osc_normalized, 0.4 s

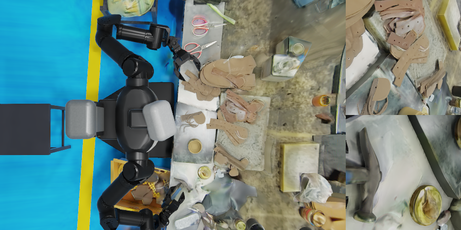R 195 -430 43, 41 50 -76, 78 -63 1, 53. L 277 241 190, 49 -70 -53, -82 -57 0, 92. Camera 158 -13 2000, 0 2 -100, 100 -1 0

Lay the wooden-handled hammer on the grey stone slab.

[-0.001, -0.002, -0.132, 0.001, 0.006, 0.005, -0.08, 0.000, 0.000, 0.000, 0.000, 0.000, 0.000, -1.00]
